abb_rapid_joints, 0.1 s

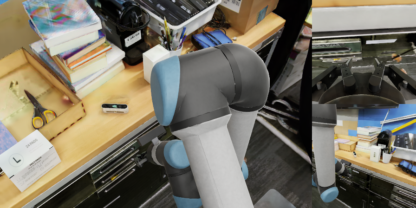R joints -197 -30 127 -220 -81 -14, 565 5 200, 57 -1 -82, -2 -100 0, 60. Camera 129 301 1176, 48 -37 -80, -61 -79 0
MoveAbsJ [-197.4,-30.4,127.1,-220.3,-80.9,-13.7], vmax, fine, tool0;
g_MoveTo 59.5;

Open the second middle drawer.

MoveAbsJ [-195.3,-22.2,121.8,-223.5,-84.3,-8.5], vmax, fine, tool0;
